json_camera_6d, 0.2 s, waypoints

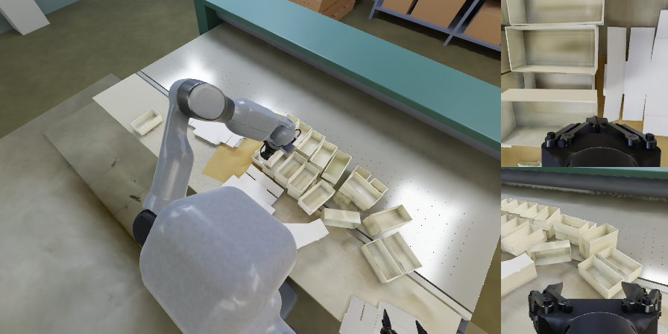R 442 441 705, 26 -38 89, 95 28 -16, 89. L 73 -37 1113, -9 32 94, -66 69 -30, 3. Camera 1092, 0 -52 -86
{"right": {"position": [0.442, 0.441, 0.705], "rotation": [0.190, -0.884, -0.428, 0.948, 0.279, -0.155], "gripper": 0.089}, "left": {"position": [0.073, -0.037, 1.113], "rotation": [0.743, 0.652, -0.149, -0.662, 0.687, -0.300], "gripper": 0.003}}

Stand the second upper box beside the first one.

{"right": {"position": [0.442, 0.441, 0.705], "rotation": [0.190, -0.884, -0.428, 0.948, 0.279, -0.155], "gripper": 0.089}, "left": {"position": [0.072, -0.036, 1.112], "rotation": [0.742, 0.654, -0.150, -0.664, 0.683, -0.305], "gripper": 0.001}}
